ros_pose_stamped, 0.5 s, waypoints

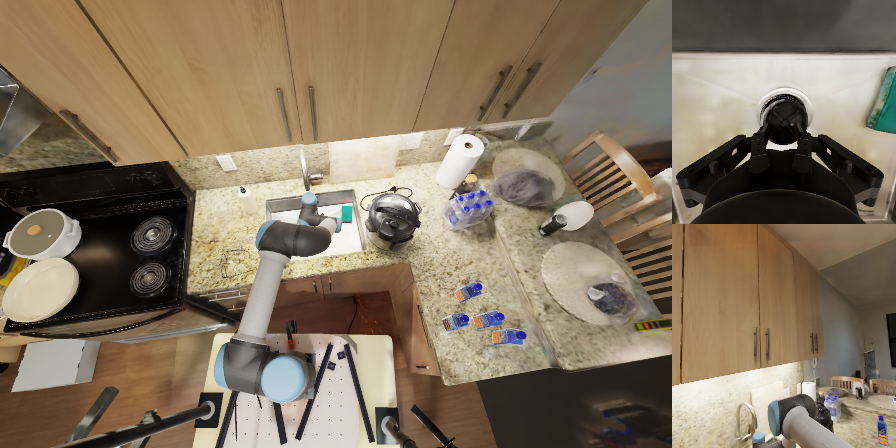R 787 -9 -108, 5 0 -100, 14 -99 1, 40. Camera 36 -145 1347, 45 0 -89, 0 -100 0
pose: {position: {x: 0.7870, y: -0.0086, z: -0.1081}, orientation: {x: 0.997, y: 0.073, z: 0.025, w: 0.001}}
gripper: {position: 0.0400}

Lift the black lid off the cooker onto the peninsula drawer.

pose: {position: {x: 0.7628, y: -0.0155, z: -0.0804}, orientation: {x: 0.995, y: 0.073, z: 0.071, w: -0.003}}
gripper: {position: 0.0498}
